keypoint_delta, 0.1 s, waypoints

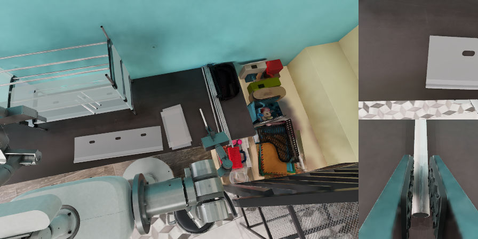R 199 1230 289, -25 53 81, 95 0 30, 10. L -803 950 261, 2 100 4, 98 -3 20, 94. Camera 1260, 0 96 27, 100 0 0

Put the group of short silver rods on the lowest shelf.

R500486500508501501490501496 L500500500500500499500500499
